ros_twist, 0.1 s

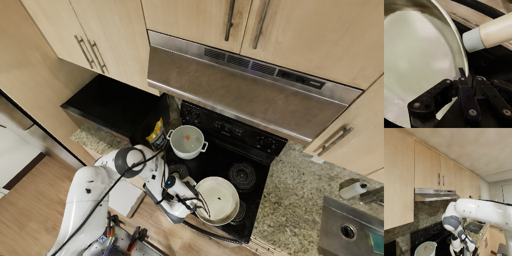R 450 -94 75, 14 -30 -94, -43 84 -33, 9. Camera 189 -227 1279, 50 27 -82, 47 -88 0

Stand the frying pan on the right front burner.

twist: {linear: {x: 0.016, y: -0.088, z: 0.000}, angular: {x: 0.00, y: 0.00, z: 0.00}}
gripper: {position: 0.000}
